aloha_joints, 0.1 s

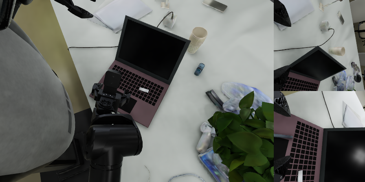R joints -7 -29 53 -134 -48 61 -22, 220 117 95, 27 66 -70, 81 -54 -20, 92. L joints 33 7 60 -141 0 44 -76, 264 442 225, 75 -30 -59, -37 -93 0, 92. Camera 205 -188 706, 15 37 -92, 93 -37 0
[0.580, 0.118, 1.042, -2.453, 0.001, 0.774, -1.333, 1.00, -0.121, -0.497, 0.929, -2.339, -0.842, 1.070, -0.379, 1.00]

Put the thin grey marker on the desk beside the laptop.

[0.580, 0.118, 1.042, -2.453, 0.001, 0.774, -1.333, 1.00, -0.186, -0.511, 1.022, -2.310, -0.863, 1.097, -0.423, 1.00]
